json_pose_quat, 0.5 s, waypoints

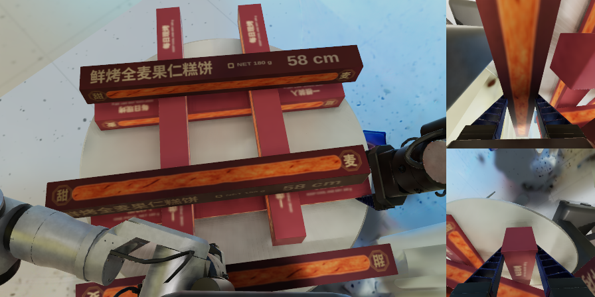R 379 -317 68, 13 21 -97, -98 -12 -16, 56. L 177 -21 113, 3 -19 -98, 99 12 0, 52. Camera 146 -4 901, 36 -2 -93, -1 -100 2
{"right": {"position": [0.379, -0.317, 0.068], "rotation": [0.124, -0.749, 0.651, 0.021], "gripper": 0.056}, "left": {"position": [0.177, -0.021, 0.113], "rotation": [0.075, 0.661, 0.744, -0.064], "gripper": 0.052}}

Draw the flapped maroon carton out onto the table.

{"right": {"position": [0.379, -0.316, 0.068], "rotation": [0.124, -0.749, 0.650, 0.020], "gripper": 0.050}, "left": {"position": [0.176, -0.030, 0.068], "rotation": [0.072, 0.662, 0.743, -0.067], "gripper": 0.047}}
